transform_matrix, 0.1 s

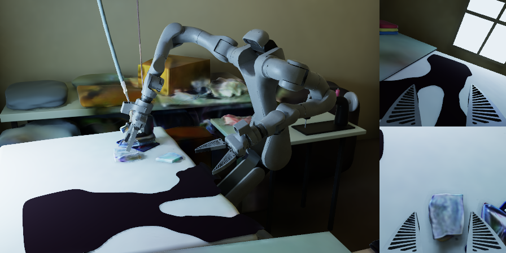R 408 -255 74, 41 -6 -91, -17 -98 -1, 118. L 222 258 174, 94 0 -35, 11 -94 31, 119. Base. Camera 812 1511 820, -36 -87 -34, -92 39 0
right matrix: 0.895 -0.173 0.411 0.408 -0.163 -0.985 -0.061 -0.255 0.415 -0.013 -0.910 0.074; gripper: 0.118
left matrix: 0.329 0.115 0.937 0.222 0.331 -0.944 -0.001 0.258 0.884 0.311 -0.348 0.174; gripper: 0.119
base: 0.000 0.000 0.000

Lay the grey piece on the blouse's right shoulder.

right matrix: 0.895 -0.173 0.411 0.407 -0.163 -0.985 -0.059 -0.253 0.415 -0.015 -0.910 0.073; gripper: 0.120
left matrix: 0.328 0.114 0.938 0.222 0.331 -0.943 -0.001 0.258 0.885 0.311 -0.347 0.174
